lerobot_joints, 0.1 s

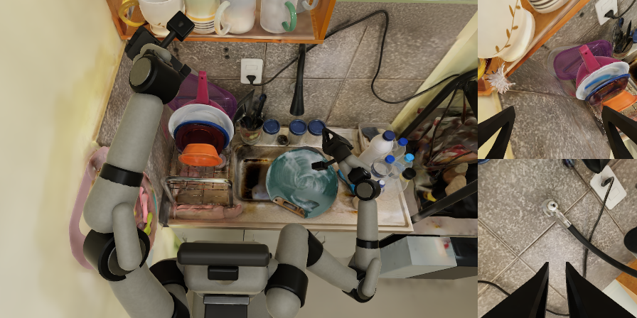R joints 23 55 54 -133 -59 -38 -13, 474 -326 357, 94 32 -14, -15 73 66, 17. L joints -153 28 -106 -56 83 60 -46, 427 162 703, 73 3 -68, -43 -76 -49, 89. Camera -105 -28 1190, 48 1 -88, 3 -100 1
{"right_j1.pos": 22.7, "right_j2.pos": 55.0, "right_j3.pos": 53.6, "right_j4.pos": -132.8, "right_j5.pos": -59.2, "right_j6.pos": -37.7, "right_j7.pos": -12.9, "right_grip.pos": 19, "left_j1.pos": -153.5, "left_j2.pos": 27.7, "left_j3.pos": -105.8, "left_j4.pos": -56.1, "left_j5.pos": 83.5, "left_j6.pos": 60.3, "left_j7.pos": -46.2, "left_grip.pos": 99}

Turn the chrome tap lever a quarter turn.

{"right_j1.pos": 17.6, "right_j2.pos": 56.6, "right_j3.pos": 43.9, "right_j4.pos": -130.3, "right_j5.pos": -62.1, "right_j6.pos": -31.6, "right_j7.pos": -12.7, "right_grip.pos": 13, "left_j1.pos": -154.6, "left_j2.pos": 27.6, "left_j3.pos": -105.1, "left_j4.pos": -53.8, "left_j5.pos": 82.3, "left_j6.pos": 59.8, "left_j7.pos": -45.6, "left_grip.pos": 99}
